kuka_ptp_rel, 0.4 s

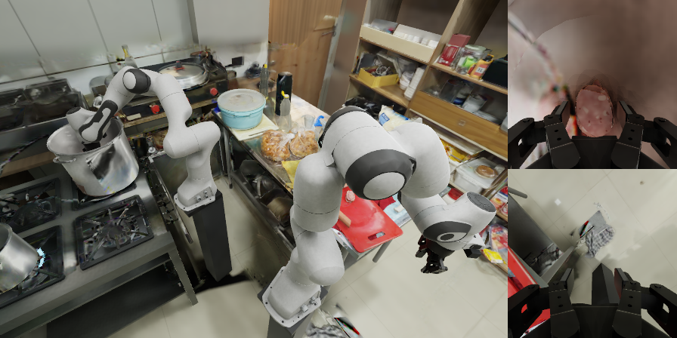R joints -35 -8 -3 -152 -1 145 -33, 328 -589 158, 0 0 -100, -77 -64 0, 48. L joints 85 46 39 -102 -39 134 56, -325 894 51, 0 0 -100, 67 -75 0, 57. Camera -389 -502 976, 49 55 -67, 74 -67 0

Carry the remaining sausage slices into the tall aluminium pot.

L: PTP_REL {A1 -5.13, A2 -9.41, A3 7.49, A4 0.78, A5 7.36, A6 -9.58, A7 -4.33}
